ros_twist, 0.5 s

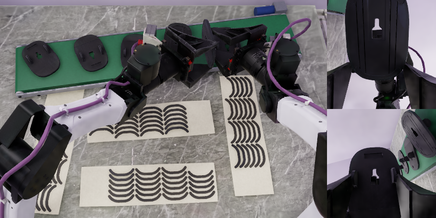R 483 -141 181, 82 52 -24, -27 -3 -96, 65. L 434 -116 191, 66 -74 -16, 20 -3 98, 79. Camera 2 -5 863, 39 -1 -92, 3 -100 2

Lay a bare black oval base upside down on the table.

right_twist: {linear: {x: 0.001, y: -0.002, z: 0.002}, angular: {x: -0.01, y: -0.01, z: -0.02}}
right_gripper: {position: 0.086}
left_twist: {linear: {x: 0.001, y: 0.001, z: 0.001}, angular: {x: 0.00, y: 0.00, z: 0.00}}
left_gripper: {position: 0.065}
